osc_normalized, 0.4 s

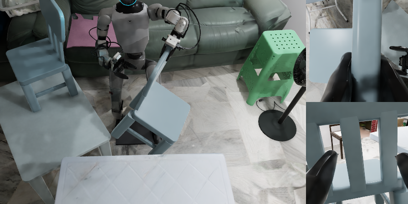R 300 -2 909, 54 84 3, 84 -54 -1, 72. L 373 161 1086, 44 -43 -79, -42 -87 25, 23. Camera 1338 34 2011, -61 5 -79, 4 100 3

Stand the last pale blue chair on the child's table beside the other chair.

[0.000, 0.000, 0.000, 0.000, 0.000, 0.000, -0.87, -0.011, -0.070, 0.040, 0.006, -0.001, -0.053, 1.00]
